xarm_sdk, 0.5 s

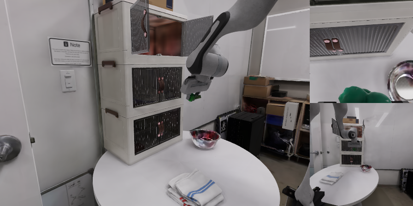R 563 -153 357, 36 -2 -93, -5 -100 0, 45. Camera 42 605 532, 71 -66 -23, -68 -73 -1
arm.set_servo_cartesian([563.2, -152.9, 357.4, -179.9, -21.0, -3.0])
arm.set_gripper_position(488)

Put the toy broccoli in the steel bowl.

arm.set_servo_cartesian([564.5, -190.3, 300.0, -179.8, -16.6, -4.6])
arm.set_gripper_position(429)
